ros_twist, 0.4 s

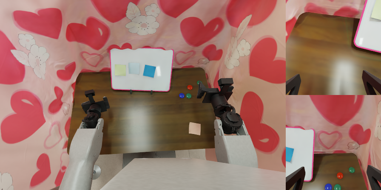R 445 -250 374, 94 0 -34, 1 -100 2, 89. L 432 325 185, 73 19 -66, 25 -97 -1, 89. Base. Head 0 69. Camera 160 60 958, 37 0 -93, -1 -100 0

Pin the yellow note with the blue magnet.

right_twist: {linear: {x: 0.022, y: 0.008, z: -0.095}, angular: {x: 0.01, y: -0.01, z: 0.00}}
right_gripper: {position: 0.079}
left_twist: {linear: {x: -0.047, y: 0.017, z: -0.001}, angular: {x: 0.00, y: 0.02, z: 0.02}}
left_gripper: {position: 0.090}
cmd_vel: {linear: {x: 0.000, y: 0.000}, angular: {z: 0.000}}
head: {pan: 0.00, tilt: 0.00}
